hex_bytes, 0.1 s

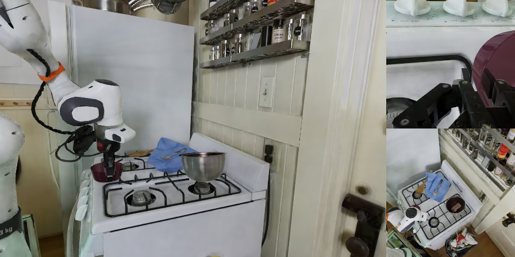R -294 310 740, -10 97 23, -40 -25 88, 21. Camera 340, 1 16 99, 100 -4 0

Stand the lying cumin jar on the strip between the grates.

800800800800800800C3D
